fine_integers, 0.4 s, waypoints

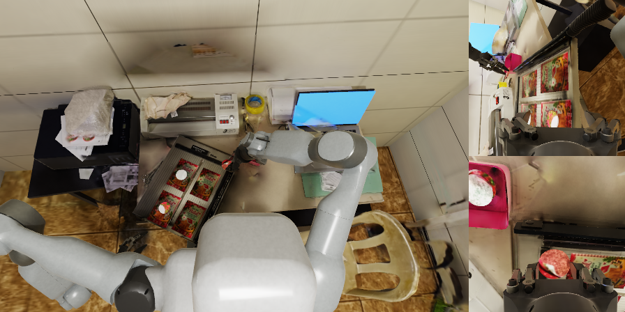R 490 6 108, 13 38 -91, -95 31 0, 52. L 155 341 128, 62 -59 -52, -49 22 -84, 89. Camera 41 -11 1234, 40 -1 -92, -1 -100 1
48971,570,10787,-16298,22528,3418,5171,15478,34124,12776,-11917,21965,-13371,8855

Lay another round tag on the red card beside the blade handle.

43175,8513,9679,-16671,21272,4434,4858,15452,34129,12763,-11909,21964,-13369,8900
